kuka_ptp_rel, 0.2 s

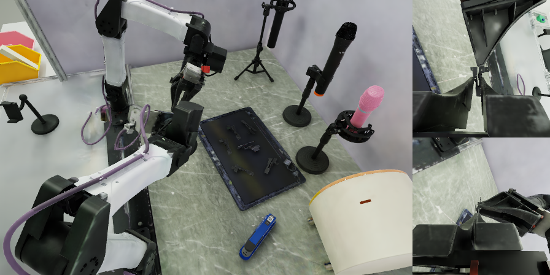R joints 46 73 43 -1 -50 -85, 175 30 189, -16 92 -34, 44 38 81, 1. L joints -26 103 84 -85 60 75, 194 68 177, -48 -74 -48, -85 26 45, 16. Camera 118 -482 741, 19 59 -79, 96 -29 1

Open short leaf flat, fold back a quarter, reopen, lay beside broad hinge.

R: PTP_REL {A1 -0.21, A2 0.11, A3 0.18, A4 0.12, A5 -0.22, A6 0.25}
R: GRIP(0.0)
L: PTP_REL {A1 0.01, A2 -0.04, A3 -0.06, A4 0.00, A5 0.00, A6 0.02}
L: GRIP(0.0)
